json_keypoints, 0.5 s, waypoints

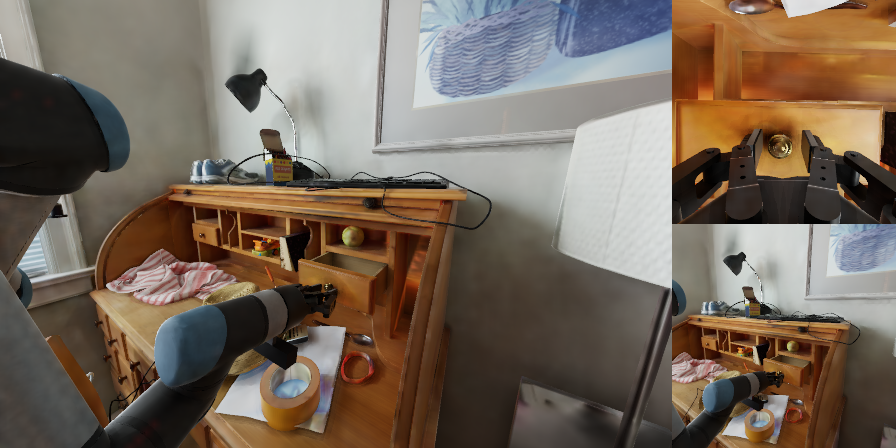R 566 -434 189, 98 0 -21, 0 100 0, 36. Camera 196 -695 436, 83 52 -19, 53 -85 1
{"arm": {"points": [448.8, -434.1, 214.4, 566.0, -462.3, 188.8, 566.1, -406.0, 189.0]}}

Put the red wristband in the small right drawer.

{"arm": {"points": [446.6, -433.4, 215.4, 563.9, -461.4, 190.1, 564.0, -405.9, 190.1]}}
